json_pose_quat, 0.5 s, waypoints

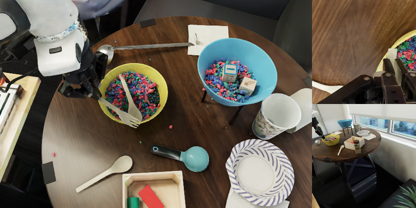R 415 167 107, 16 -9 -98, 45 89 -1, 8. Camera 606 -112 668, -8 44 -89, 98 17 0
{"arm": {"position": [0.415, 0.167, 0.107], "rotation": [0.091, 0.228, 0.969, -0.027], "gripper": 0.008}}

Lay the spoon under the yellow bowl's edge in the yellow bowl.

{"arm": {"position": [0.448, 0.230, 0.110], "rotation": [0.071, 0.416, 0.906, -0.032], "gripper": 0.000}}
